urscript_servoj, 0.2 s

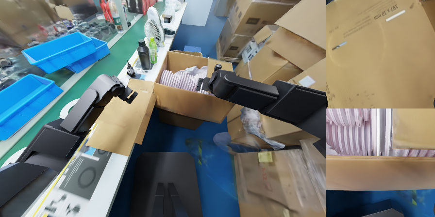R joints -53 40 75 -107 -66 -79 59, 574 -235 135, 41 -11 -91, -27 -96 0, 99. L joints 21 -34 -27 110 23 -5 -82, 554 223 151, 55 -2 -84, -52 -79 -32, 99. Torso joints 40. Base. Camera 218 25 543, 50 0 -87, 0 -100 0
servoj([-0.9256, 0.6965, 1.3013, -1.8696, -1.1605, -1.3839, 1.0343]) # right
rq_move(2) # right
servoj([0.3669, -0.5886, -0.4641, 1.9160, 0.4098, -0.0909, -1.4289]) # left
rq_move(3) # left
set_torso([0.040])
set_base([0.000, 0.000, 0.0000])

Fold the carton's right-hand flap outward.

set_base([0.010, -0.001, 0.0007])
